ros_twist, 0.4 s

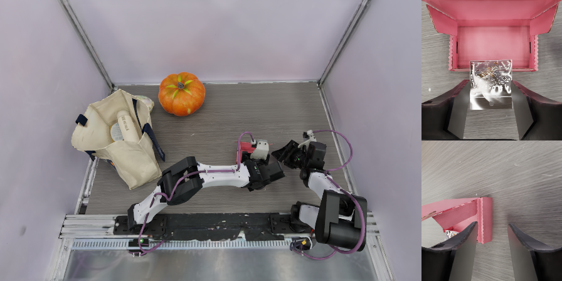R 278 -267 57, 77 34 -54, -9 -78 -62, 40. L 235 -148 54, 80 -7 -60, -11 -99 -3, 55. Camera -168 12 962, 50 1 -87, -1 -100 -2

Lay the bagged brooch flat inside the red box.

right_twist: {linear: {x: 0.000, y: 0.000, z: 0.000}, angular: {x: 0.00, y: 0.00, z: 0.00}}
right_gripper: {position: 0.040}
left_twist: {linear: {x: 0.000, y: 0.000, z: -0.001}, angular: {x: -0.01, y: 0.00, z: 0.00}}
left_gripper: {position: 0.049}
